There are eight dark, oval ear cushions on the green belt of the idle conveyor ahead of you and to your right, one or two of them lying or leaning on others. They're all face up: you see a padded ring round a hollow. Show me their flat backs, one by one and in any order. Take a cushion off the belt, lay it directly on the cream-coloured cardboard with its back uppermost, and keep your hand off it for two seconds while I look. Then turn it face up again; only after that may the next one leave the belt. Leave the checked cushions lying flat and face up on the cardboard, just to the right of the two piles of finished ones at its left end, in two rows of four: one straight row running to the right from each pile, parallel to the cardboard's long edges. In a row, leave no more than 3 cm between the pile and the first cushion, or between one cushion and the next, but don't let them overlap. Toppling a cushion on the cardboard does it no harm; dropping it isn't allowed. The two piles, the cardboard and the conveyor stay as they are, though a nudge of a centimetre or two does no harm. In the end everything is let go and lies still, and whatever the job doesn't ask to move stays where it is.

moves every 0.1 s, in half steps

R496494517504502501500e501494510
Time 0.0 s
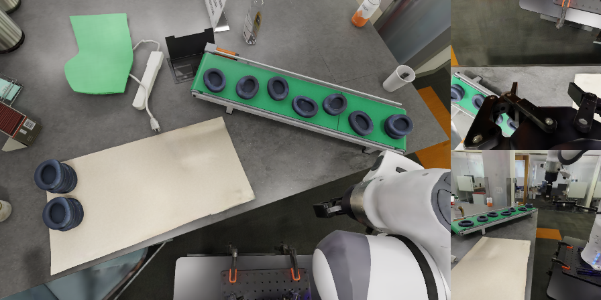C570 R582637265520597511405522478088e549548142

R480474563512510502500e505482538
R456450627523518507500e508466578
R421430694532528516500e511452626
R387420745539534523500e510446668
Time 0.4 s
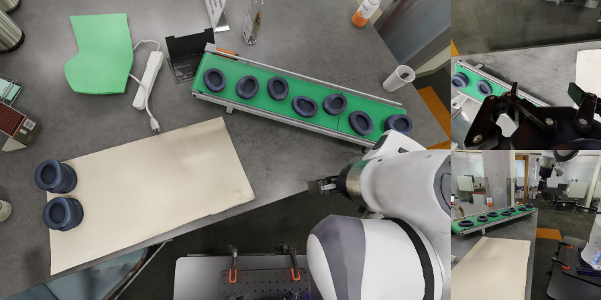C570 R575629282517595524403521488088e550546148

R410446693527526519500e507456644
R393456700523526523500e503464657
R381460699524528529500e499474658
R373458696527528533500e494484650
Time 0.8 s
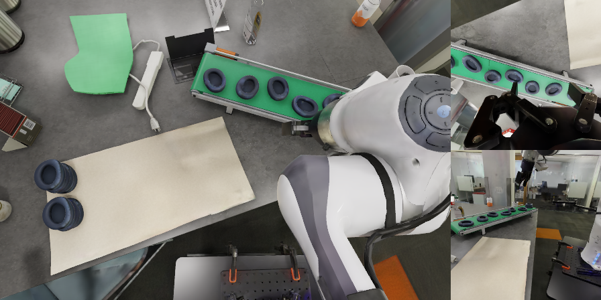C570 R559621310510592537401510503088e551541167

R392470657520522528500e492492624
R435484601510514517500e495496583
R471492554503508510500
R490490528501506506500
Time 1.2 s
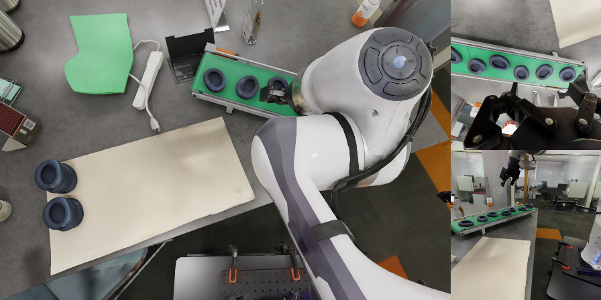C570 R548620324506591542400502509088e550540180

R496488515503504506500
R495488509501504504500
R495492507
R497494506
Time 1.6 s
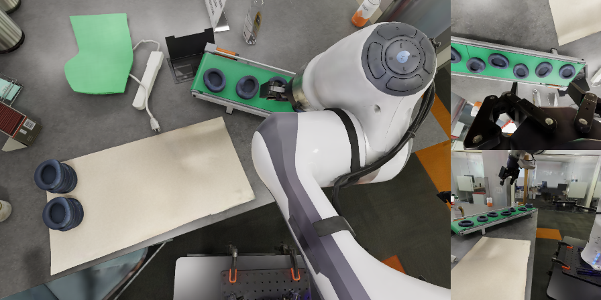C570 R548618325505590543401500511088e550540180

R497498504
hold
hold
hold
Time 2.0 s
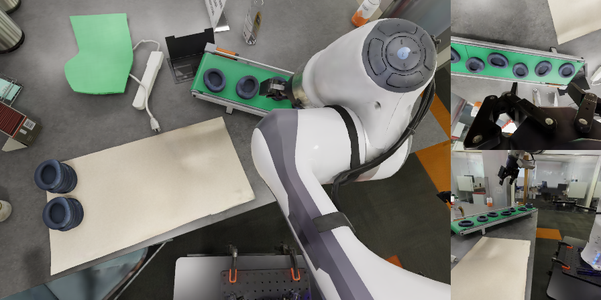C570 R548618326505590543401500511088e550540181

hold
R501500496
R501500496
hold
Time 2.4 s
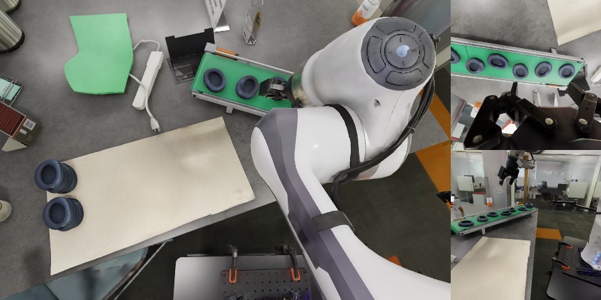C570 R548619326505591542401500511088e550540181

hold
hold
R499506504500502502500e503500506
R493526521499506508500e506502529
R484558548498514512500e505506568
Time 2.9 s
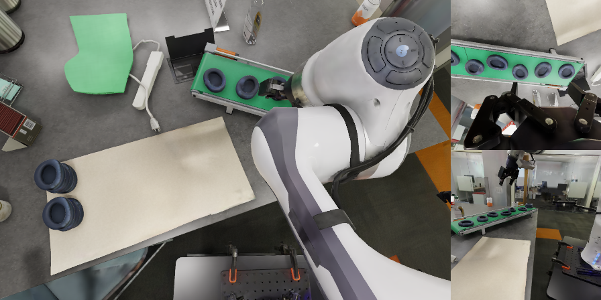C570 R547620326504591541401498513088e550540184

R476596580496524517500e499514611
R470632609496532515500e482526652
R469660629497536510500e455544677
R468672637500540502500e426562685
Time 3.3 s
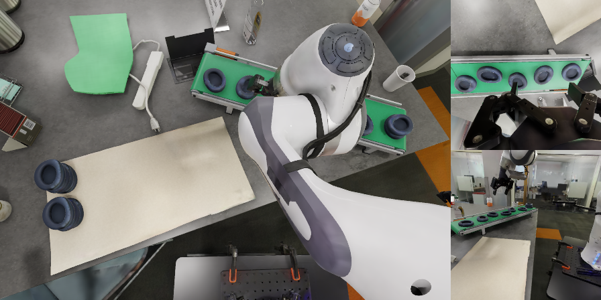C570 R543638337502593536405491528088e548543200

R468666641507540491500e392580676
R466642642515536480500e363592653
R461604636525528473500e350598621
R462564624529520472500e356596586
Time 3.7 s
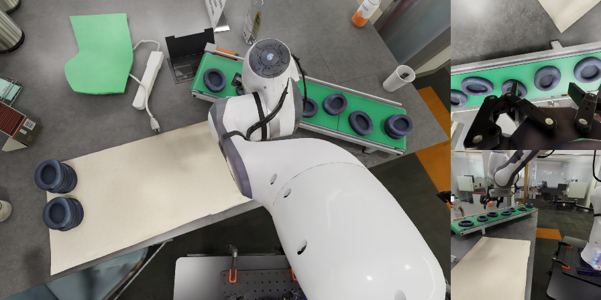C570 R537659353516591538411497545088e532553220

R465530605529514476500e376584557
R478508580526508480500e412564534
R495498553519504487500e448540521
R508498533511502494500
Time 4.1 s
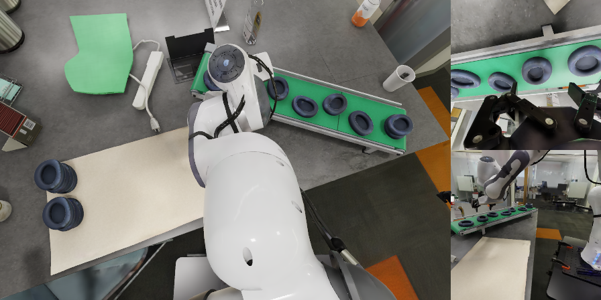C570 R531662362526585546413501549088e518562225

R515498520508500497500
R516498514506500499500
R511500511
R509502509
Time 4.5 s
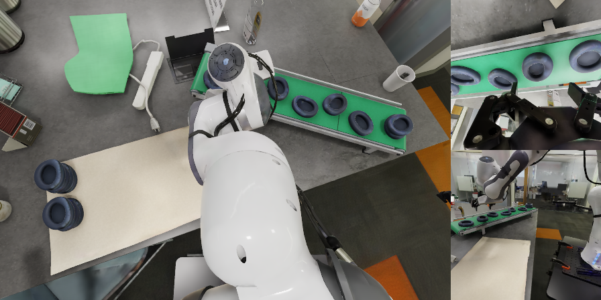C570 R532661364527584547413501549088e518563226

R507504507
R506506503
R504506501
R502504500
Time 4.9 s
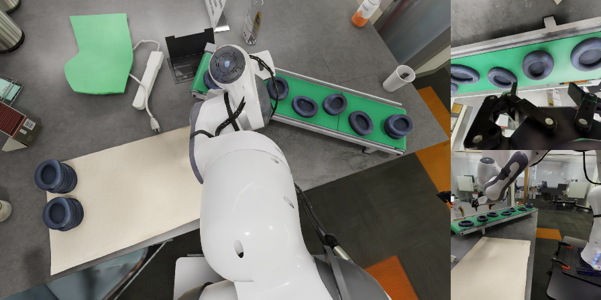C570 R533661365527583548413500549088e517564226

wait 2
R497500496
R497500496
R497500496
R498522498504498499500
R500542502509496495500
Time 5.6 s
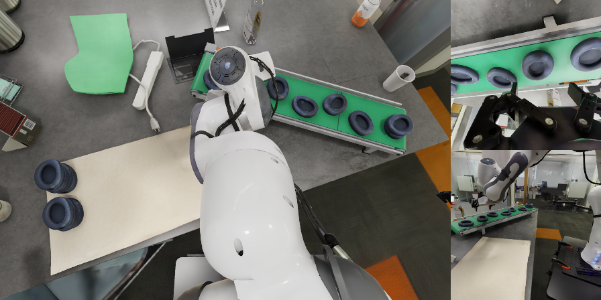C570 R533662365527583549413499548088e517565227

R505564505515494492500
R507578507519494489500
R510580515519496487500
R513572522516496486500
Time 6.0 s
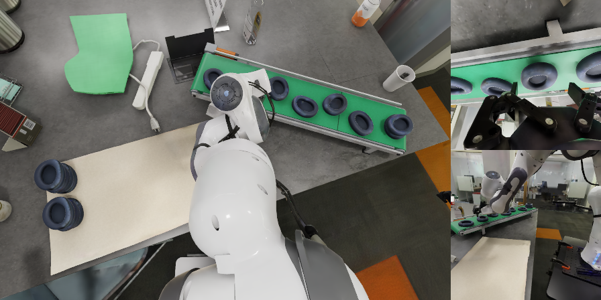C570 R534674366527578556411497546088e513570230

R511544523513496488500
R514524532509498491500
R515510538505498493500
R516502546503500494500
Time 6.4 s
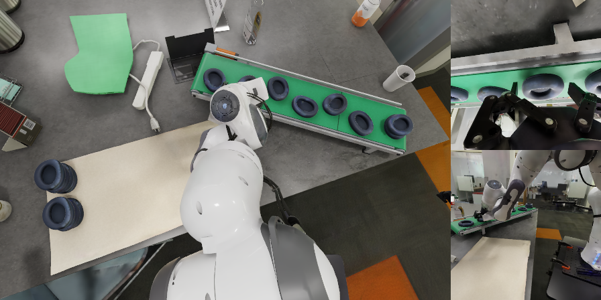C570 R536680368529575559411498545088e510576233

R513498541
R509502539
R506506533
R504506532
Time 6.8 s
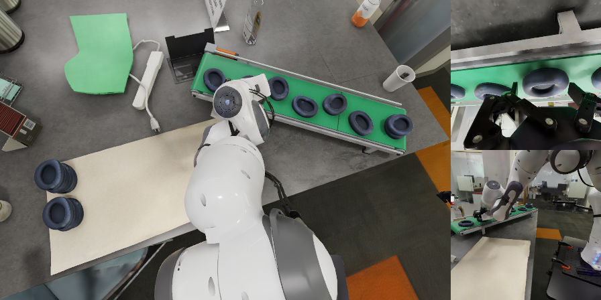C570 R538680372529574560411498545088e511578236

R506506531
R506506531
R506506531
R505506526
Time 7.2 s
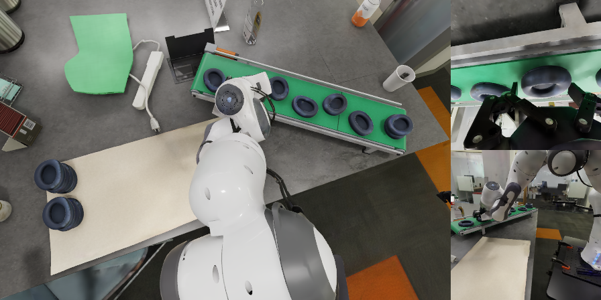C570 R539681374529574561411498546088e512580238

R503504520
R500502516
R498500512
R498500512
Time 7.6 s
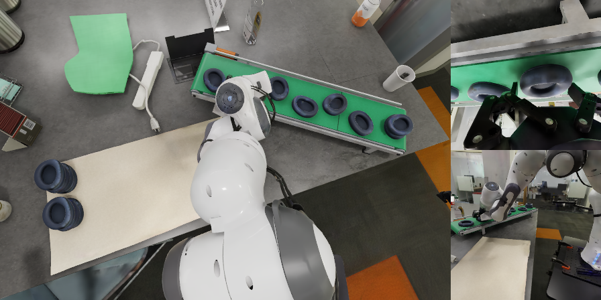C570 R539681376529574561411498546088e513581239

R499502508
R501502506
hold
hold
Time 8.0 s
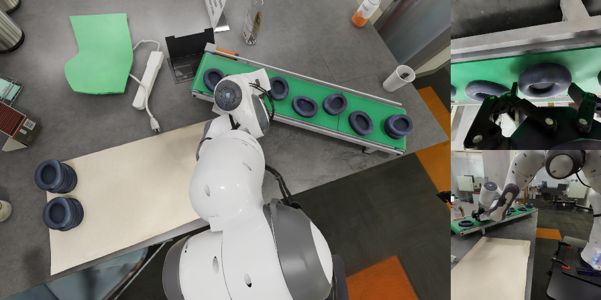C570 R539681377530574560411500545088e512582239

hold
hold
hold
hold
R500498498500500500460
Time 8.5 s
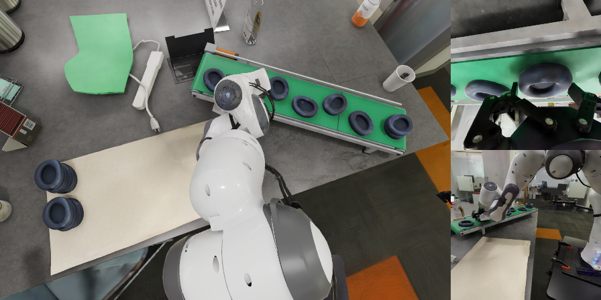C570 R539682377530574560411500545087e512582239

R500498498500500500460
R500498498500500500460
R502500498500500500460
R502500498500500500460
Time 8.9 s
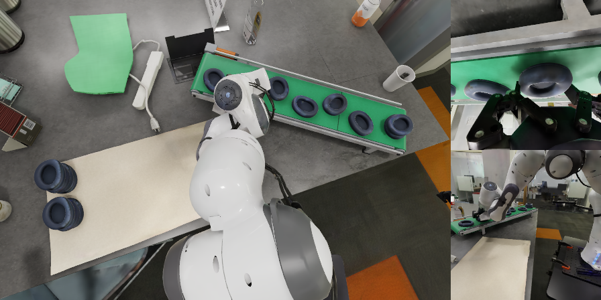C570 R539681377530574560411500545078e513582239

R502500498500500500460
R501500496500500500460
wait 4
R499476492495500505490
R496450486487500508490
R488420471474498514490
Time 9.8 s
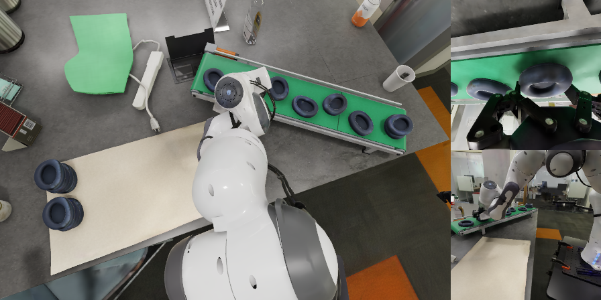C570 R540680376530576557411501545078e515579238

R480392458464494519490
R470398439459486524490
R466414424457480524490
R462446410457478524490
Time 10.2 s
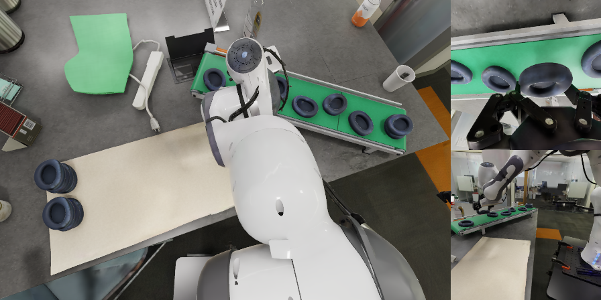C570 R538667369521588542408503540078e526566233

R459474403455476524490
R456494397455476522490
R456500395455476522490
R458502397454478520490
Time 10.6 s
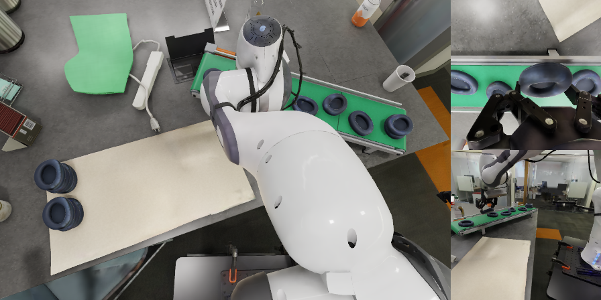C570 R533664355510597522404503528078e533559229

R458502399454478520490
R459504403454478518490
R457506407454478518490
R456510411454478516490
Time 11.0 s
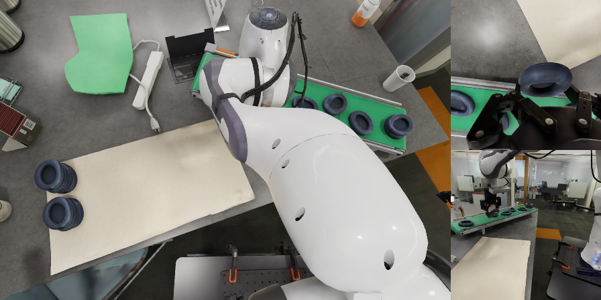C570 R529665338503600498401504515077e535557227

R457514415451480514490
R457520417453480512490
R456528423453480510490
R456536425453480508490
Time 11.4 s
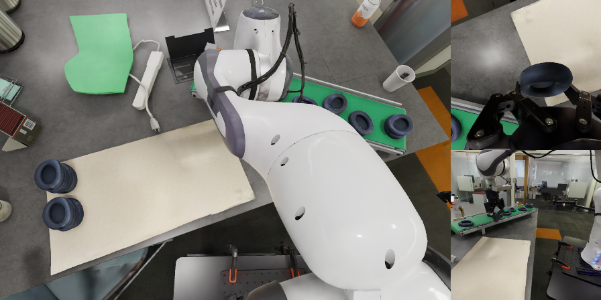C570 R526665323502596474400503503077e535558228

R456540427452480506490
R456542429452480504490
R457542431452480504490
R459540431452480500490
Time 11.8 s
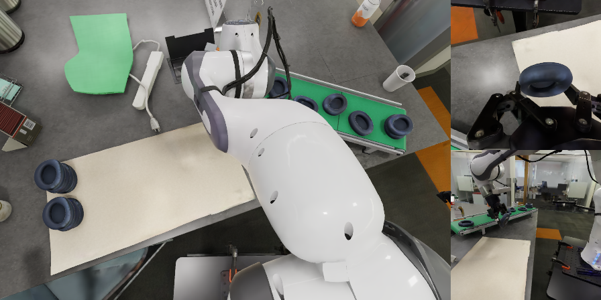C570 R521670309507587451400502490077e532563233

R459540431451480498490
R461540431453480496490
R463540430453478494490
R467540430454476490490
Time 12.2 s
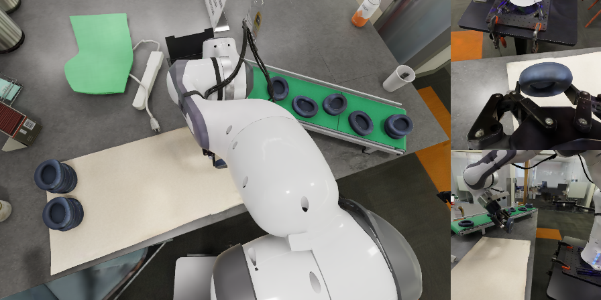C570 R517673295514572432402500480077e528570238

R467540430454476488490
R470550437458478485490
R471562447460480485490
R477580465464484487490
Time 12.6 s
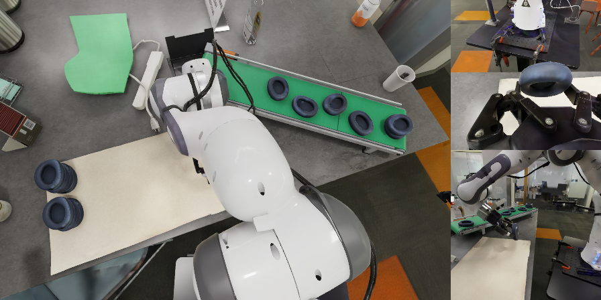C570 R513679283526555420405500469077e523579243

R483594480466488488490
R487594496472494490490
R491592507479496491490
R490568513485498494490
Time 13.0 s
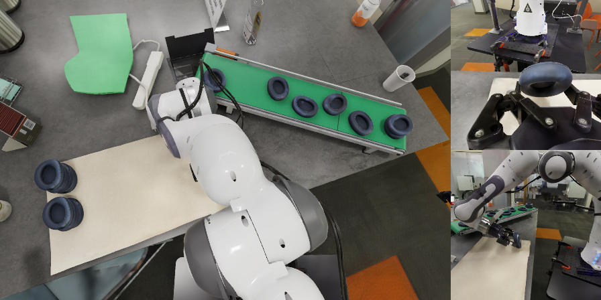C570 R513690280531542415406501466077e519593248

R490546515492500497490
R490526513496500501514
R490514513498500500511
R489510509500500500511
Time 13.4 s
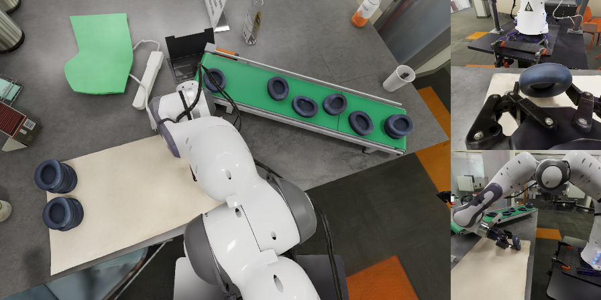C570 R513693281532540414406501465085e518599250

R489510508500500500506
R490514503
R492514501
R492512499
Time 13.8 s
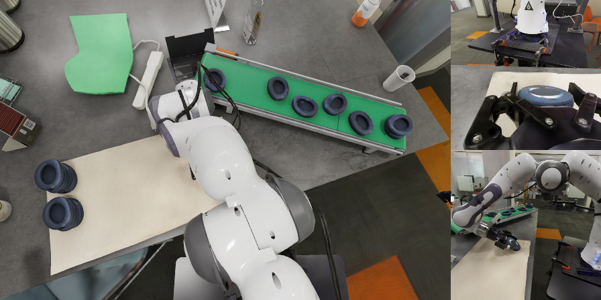C570 R512694282532540414406501465088e518600251

R492508499
R494502499
R494498499
R496496499
